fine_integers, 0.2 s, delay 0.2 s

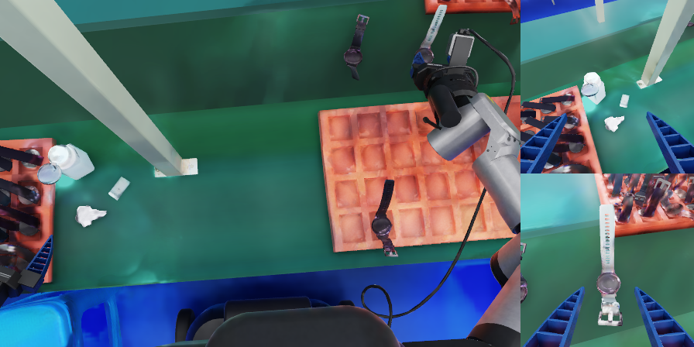R 590 -435 80, 76 -16 -63, -21 -98 0, 63. L 251 418 240, 77 -30 -56, -37 -93 -2, 102. Camera 182 -4 1040, 18 -1 -98, -8 -100 0
59011,-43481,7983,27437,-2910,13008,6326,25123,41757,23965,25829,-5135,13836,10214

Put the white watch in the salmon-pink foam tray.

58964,-43657,6756,27460,-2793,13025,5238,25123,41757,23965,25829,-5135,13836,10220
